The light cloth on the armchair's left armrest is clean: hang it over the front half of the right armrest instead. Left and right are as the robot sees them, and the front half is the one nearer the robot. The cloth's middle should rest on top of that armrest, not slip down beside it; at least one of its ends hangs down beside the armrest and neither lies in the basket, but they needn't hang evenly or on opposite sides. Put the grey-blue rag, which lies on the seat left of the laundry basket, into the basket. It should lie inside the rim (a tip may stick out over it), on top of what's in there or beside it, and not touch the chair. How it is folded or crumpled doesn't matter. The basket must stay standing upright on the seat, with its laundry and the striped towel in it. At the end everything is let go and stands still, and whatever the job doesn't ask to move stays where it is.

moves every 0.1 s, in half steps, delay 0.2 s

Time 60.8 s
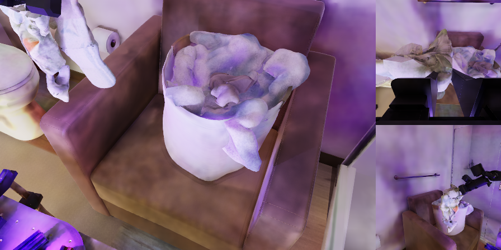C549 R439559369532553578593498463017

R507502498500502500490
R529502489501510498490
R562504475501522498490
R591504458501532498490
R613506440501542496490
R626508422501548496490
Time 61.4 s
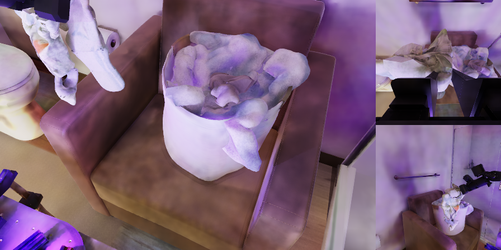C549 R449559365542553574587498452017

R629510401501552496490
R625508381501556496490
R617512363501558496490
R603508354499558496490
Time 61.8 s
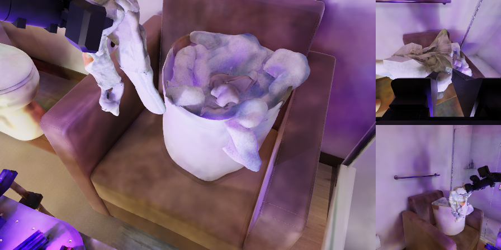C549 R474561345567551554565496424017

R585508352499556496490
R566508358499550496490
R547510368499544496490
R531506388499538497490
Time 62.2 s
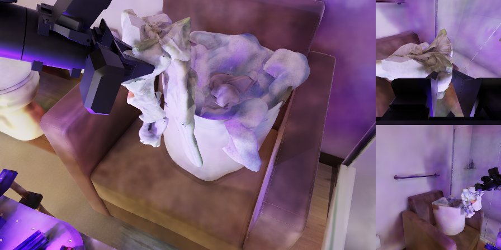C549 R491563316584548524531495405016

R518504415498528499490
R510500448501518498490
R503502480500506500490
R500502494
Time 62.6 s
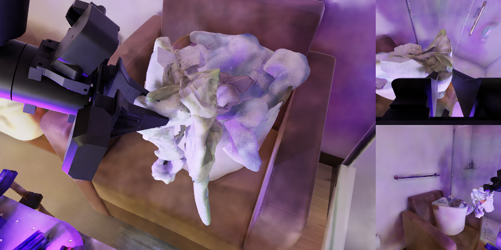C549 R495564299588547507512493401016

hold
hold
hold
hold
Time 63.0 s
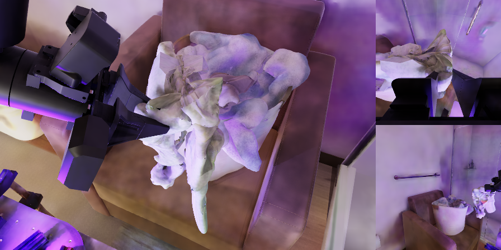C549 R496564298588547506510493401016

hold
hold
hold
R508498503
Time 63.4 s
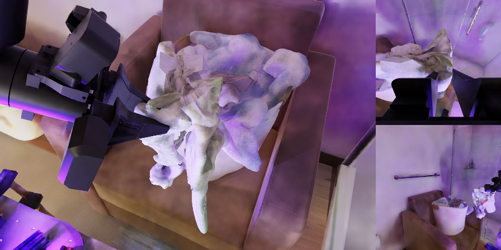C549 R496564298588547506510493401016

R526492509497494497490
R552486514495488496490
R579482517493482495490
R597484520492476493490
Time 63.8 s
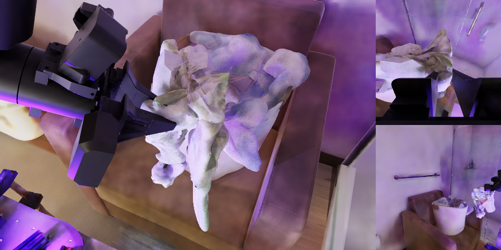C549 R499563299588547508513492401016

R608490519491474490490
R614498515491474490490
R613508511491474490490
R604516507491476490490
